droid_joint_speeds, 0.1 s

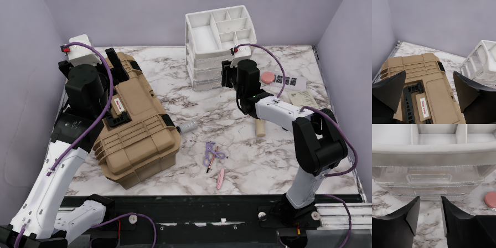R joints 23 103 64 23 11 1, 502 -129 160, 94 18 -28, 20 -98 2, 37. L joints -19 59 68 -15 -28 -13, 343 264 384, 98 16 -8, 17 -97 18, 87. Camera -165 41 952, 49 -1 -87, -2 -100 0

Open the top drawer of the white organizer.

[-0.01, 0.00, 0.01, 0.00, 0.00, 0.00, 0.57, 0.00, 0.00, 0.00, 0.00, 0.00, 0.00, 0.00]
